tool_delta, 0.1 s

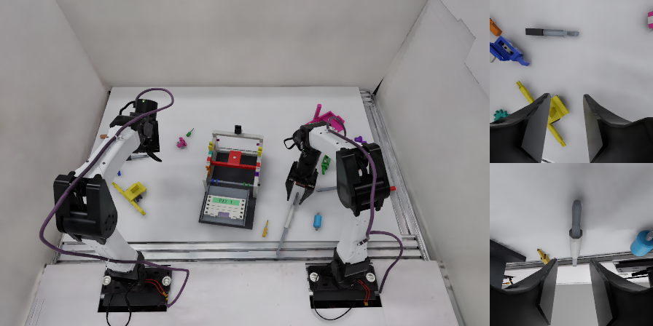R 166 895 417, -14 94 -31, 93 2 -36, 35. L -335 805 551, -33 81 48, 94 25 23, 39. Camera 946, 0 85 53, 100 0 0

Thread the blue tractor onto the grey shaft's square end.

R497503499499499501501 L506469505515512471501
